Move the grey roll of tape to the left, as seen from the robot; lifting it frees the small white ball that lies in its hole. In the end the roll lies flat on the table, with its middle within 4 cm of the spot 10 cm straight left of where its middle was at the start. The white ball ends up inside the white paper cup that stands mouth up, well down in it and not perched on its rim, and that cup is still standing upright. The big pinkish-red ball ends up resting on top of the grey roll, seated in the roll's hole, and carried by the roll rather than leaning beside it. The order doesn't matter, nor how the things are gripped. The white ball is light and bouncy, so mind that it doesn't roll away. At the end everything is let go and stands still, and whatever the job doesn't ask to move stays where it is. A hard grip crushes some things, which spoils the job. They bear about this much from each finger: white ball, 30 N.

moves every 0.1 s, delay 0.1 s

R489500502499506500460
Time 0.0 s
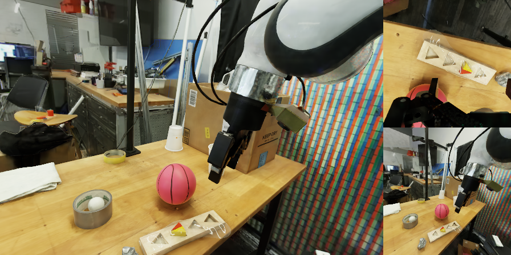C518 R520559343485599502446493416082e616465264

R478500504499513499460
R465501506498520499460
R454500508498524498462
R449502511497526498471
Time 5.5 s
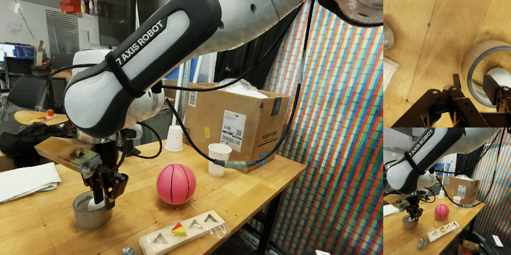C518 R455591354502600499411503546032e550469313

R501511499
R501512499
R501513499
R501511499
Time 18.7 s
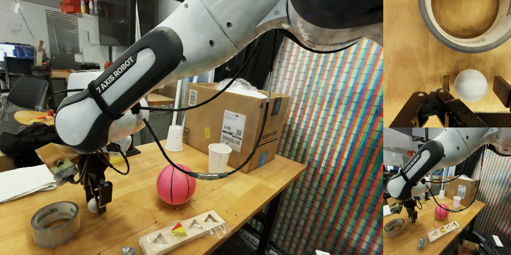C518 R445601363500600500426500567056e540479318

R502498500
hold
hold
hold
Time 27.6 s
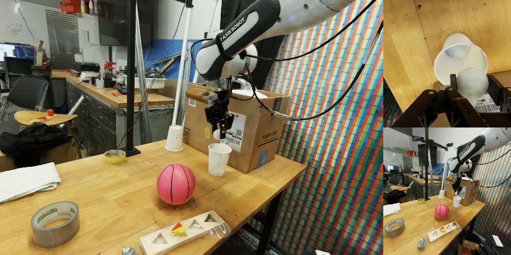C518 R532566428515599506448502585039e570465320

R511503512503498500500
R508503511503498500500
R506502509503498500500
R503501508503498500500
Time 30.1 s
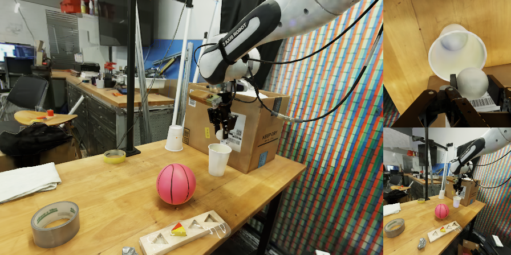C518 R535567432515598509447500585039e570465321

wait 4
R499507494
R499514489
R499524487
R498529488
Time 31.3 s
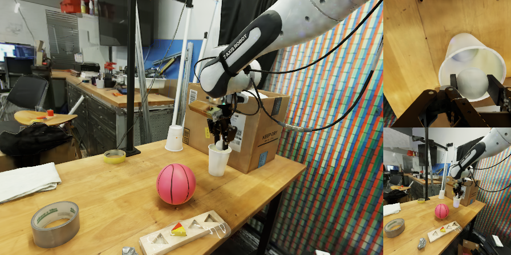C518 R535576427515599509446501584039e570465320

R497518503
R497515504
R497513504
R497513505
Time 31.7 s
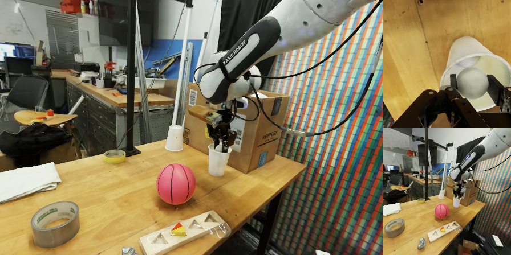C518 R535580426514599509446500584039e570465321

R497513505
R498514505
R498512505
R498509505
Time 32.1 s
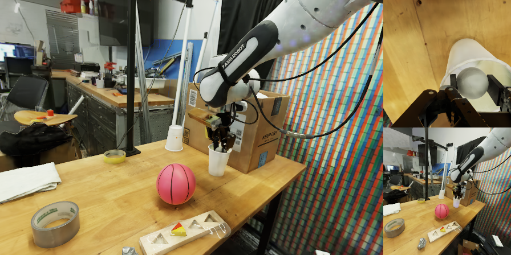C518 R535582426514599509446500584039e569466322

R498506505
R498505505
R498504504
R498503504
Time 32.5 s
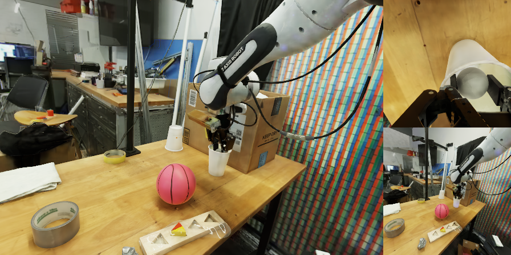C518 R535584426514599509446500584039e568466322

R498501504
R499499504
R499498504
R500498502
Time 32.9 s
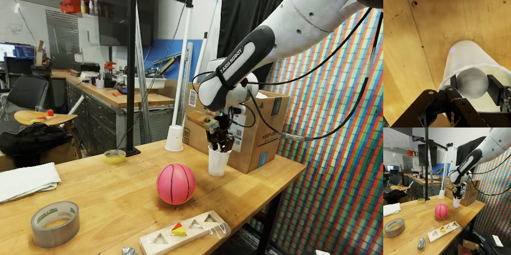C518 R534585427515598509447500585039e568467323

hold
hold
hold
R501500498
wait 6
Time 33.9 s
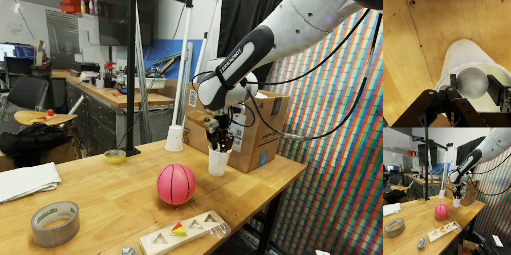C518 R534585428515598509447500585039e568467323

hold
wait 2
R500499500500499500507
R500499500500499500506
R500499500500500500505
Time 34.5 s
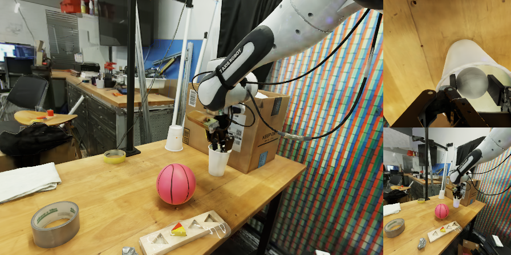C518 R534585427515598509447500585043e568467323

hold
R500490500
R500480500
R500465499
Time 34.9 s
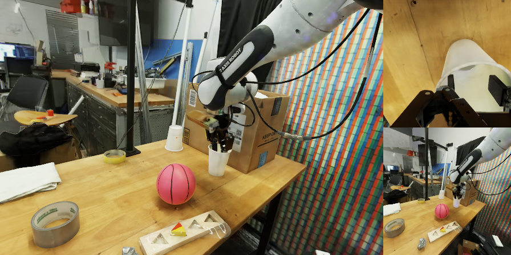C518 R534584428515598509447501585045e568467323

R500453497
R493455484499499503500
R486463472497499506500
R483475467496499507500
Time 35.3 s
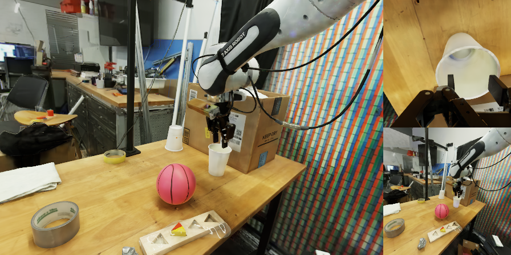C518 R533572427516598509448500585045e570465319

R479489458494500511500
R476500452492501515500
R477505450491501516500
R477506449491501517500
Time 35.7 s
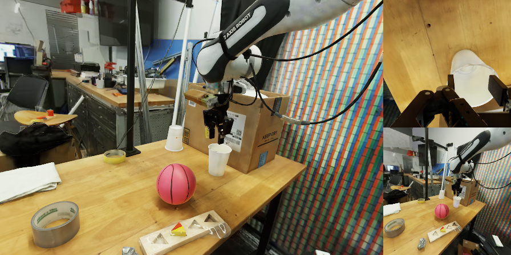C518 R527568418507600504449501586045e572462314

R476505449491501517500
R476504451492501517500
R477504453493501517500
R479504457494501516500
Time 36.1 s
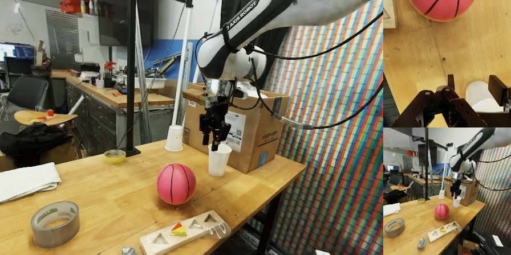C518 R520569405494600493450503587045e575460310

R481503462495502515500
R484503469497502513500
R487502475498502512500
R489502479499502510500
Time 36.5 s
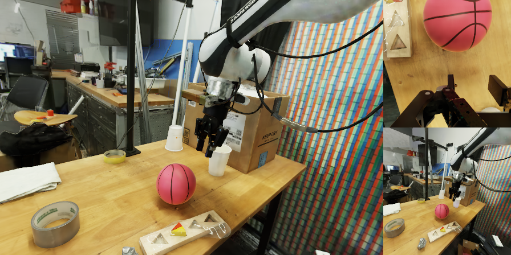C518 R515570396483598486451504587045e576459306

R491502483500502509500
R492502486500502508500
R493502487501502508500
R493501488501502507500
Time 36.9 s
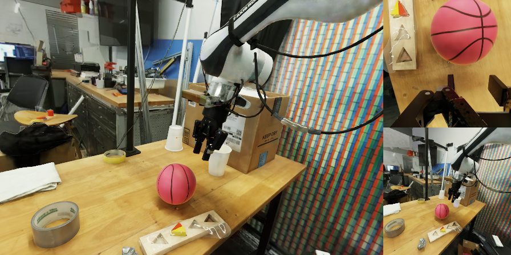C518 R512571391478596483451504587045e578458304

R493501488501502507500
R494501489501502507500
R495501492501502506500
R497501495502502505500
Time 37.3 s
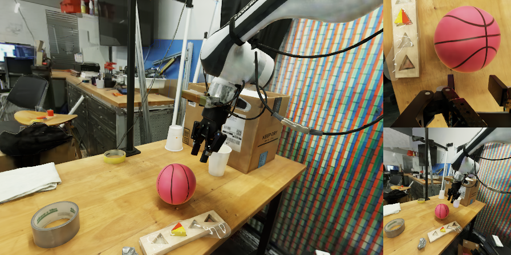C518 R511571388474595482451504587045e578458303

R498501497502502504500
R498501498502502504500
R498501498502502504500
R498501498503501504500
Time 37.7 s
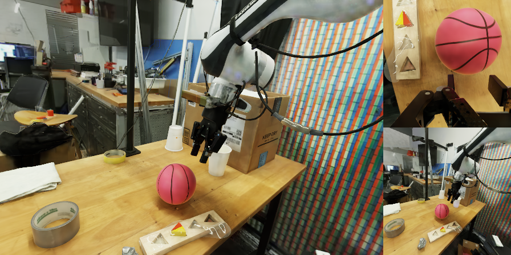C518 R510571387473594481452504587045e578458303

R500500498502501503500
R501500498
R502499499
hold
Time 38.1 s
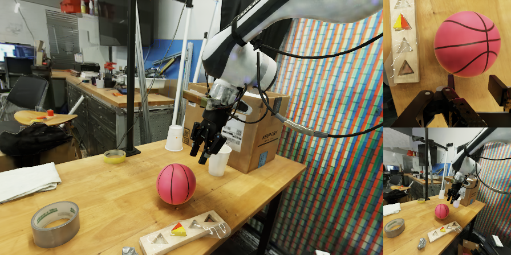C518 R510571387470594483452501588045e579458302

hold
hold
hold
hold
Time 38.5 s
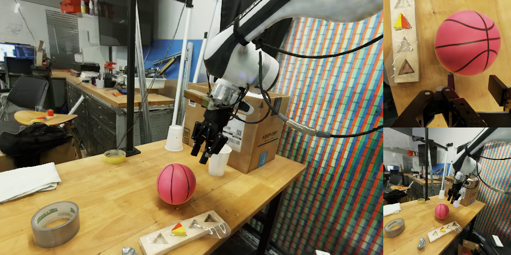C518 R510571387470594484453500588045e580457301

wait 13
R499499501
hold
R499507502500500500537
R499516503500499500537
